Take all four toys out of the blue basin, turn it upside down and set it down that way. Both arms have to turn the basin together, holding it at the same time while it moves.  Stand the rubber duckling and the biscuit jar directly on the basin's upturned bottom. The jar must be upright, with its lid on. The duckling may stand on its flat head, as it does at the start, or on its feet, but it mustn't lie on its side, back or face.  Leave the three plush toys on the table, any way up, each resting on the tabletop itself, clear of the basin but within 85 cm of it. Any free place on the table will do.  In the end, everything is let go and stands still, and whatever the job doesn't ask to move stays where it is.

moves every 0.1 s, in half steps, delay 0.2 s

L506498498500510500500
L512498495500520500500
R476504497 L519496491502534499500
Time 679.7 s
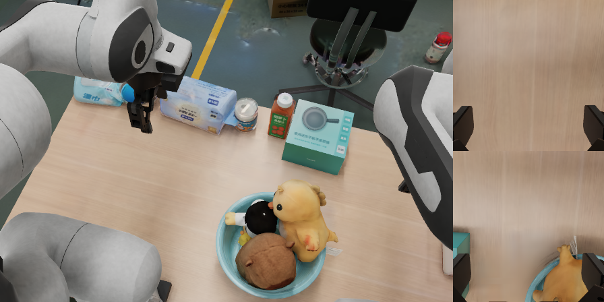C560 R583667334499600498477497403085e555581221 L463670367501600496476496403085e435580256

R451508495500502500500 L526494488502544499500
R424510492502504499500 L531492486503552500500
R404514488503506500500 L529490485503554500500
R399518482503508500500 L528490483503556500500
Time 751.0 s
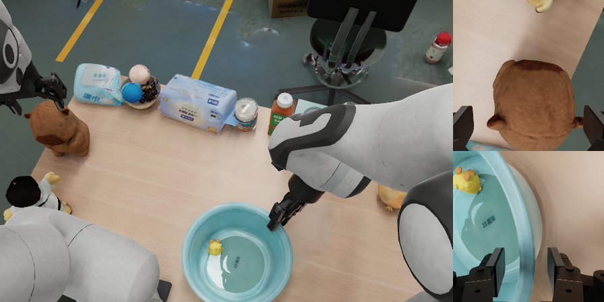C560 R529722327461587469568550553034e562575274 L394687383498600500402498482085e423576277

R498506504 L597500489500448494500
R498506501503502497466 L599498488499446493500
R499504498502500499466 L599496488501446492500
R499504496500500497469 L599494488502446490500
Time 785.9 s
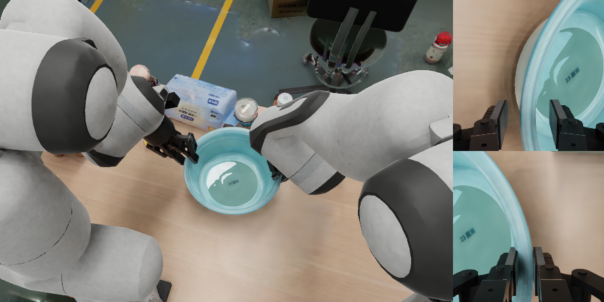C560 R532723359471595513593532479012e555577280 L476722370547588489586452482034e447575306

L499498498500500500467
L499498496500500500482
L499498496500498500488
L499498496500498500488
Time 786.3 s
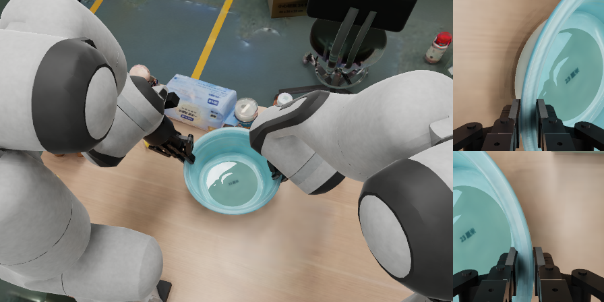C560 R532722359471595513593532479012e555577280 L476722370548587490585451481012e447575306

L500498497500498500488
L500498497
L500498497
L500498497
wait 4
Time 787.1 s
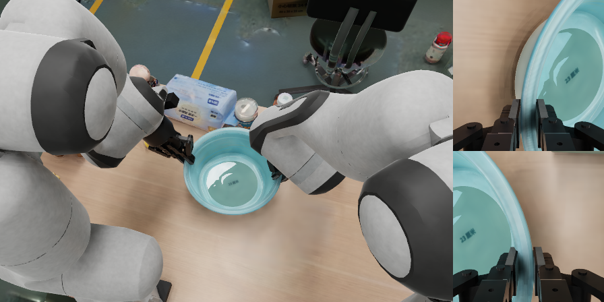C560 R532722359471595513593532480012e555577280 L476722370548587490585451482012e447575306

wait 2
R502474499 L501470502
R502446499 L501444502
R502402499 L501400502
R500362494500502506490 L500362500
R501330486500502516490 L503334495498502491490
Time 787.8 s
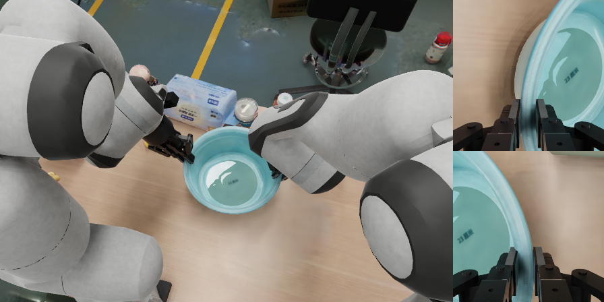C560 R532721360472595512593530480012e557576278 L476720370547588490586452482012e446574302

R503314476501502523490 L505320488495502486490
R505358472502502520490 L507366483497504487490
R503372473493502525490 L505386485484504485490
R502386475484502530490 L504404486471506485490
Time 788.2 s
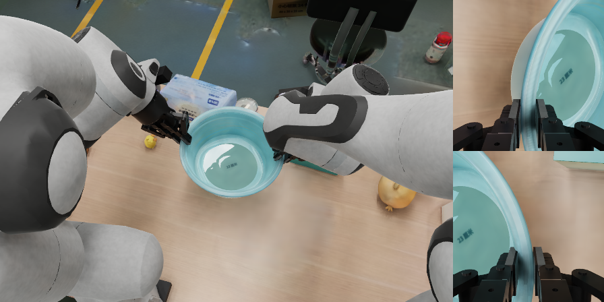C560 R532698362466593511591536480012e567573263 L476696372552585492583447483011e443573283

R501400480472504535490 L501422492457506484490
R499404493469504538490 L498432501448506487490
R497414500465506539490 L495450507445506489490
R497424505464508537490 L492468509442506492490
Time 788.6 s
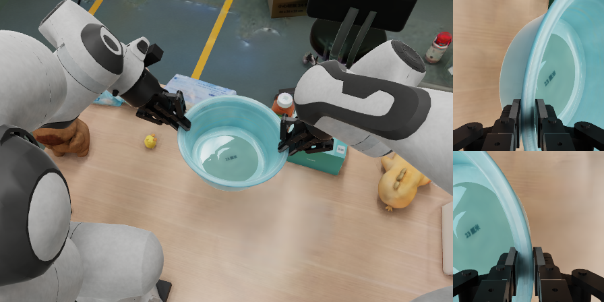C560 R532688358454589502586545476012e573573255 L477682370560579485578439489011e442574275

R498436510462510536490 L491482511438504493490
R499448514459512536490 L491484514437504494490
R499458514458512534490 L491484514435502493490
R499466511458514534490 L490482516437502492490
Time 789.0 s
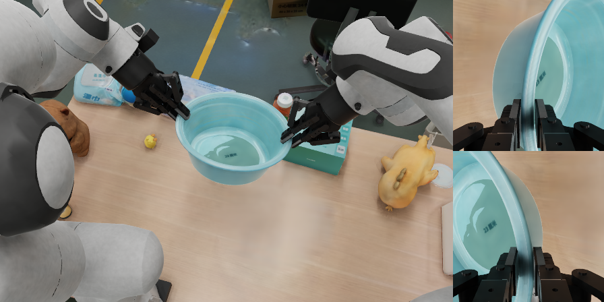C560 R532677357437577489575556464012e574573258 L477674370565569468574433504011e441573284

R501472510457516533490 L492482518438500493490
R501476507455516531490 L492482521440496492490
R504480505457518530490 L494482521440494492490
R505484503457518530490 L496482525438492490490
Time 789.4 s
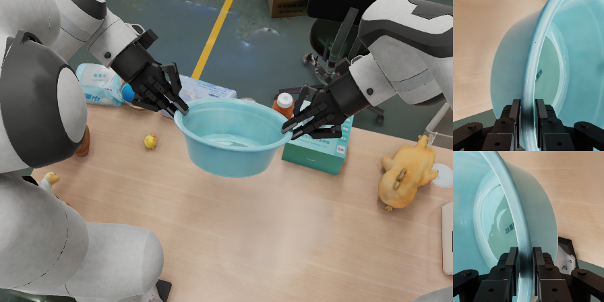C560 R531672359423561480561560447011e571574267 L476671370568556453571434524011e441573299

R505486503457520530490 L496486525440490492490
R507484505457524530490 L496490525440488492490
R508484509457526530490 L494496524440486492490
R508482509456528528490 L494498521441486493490
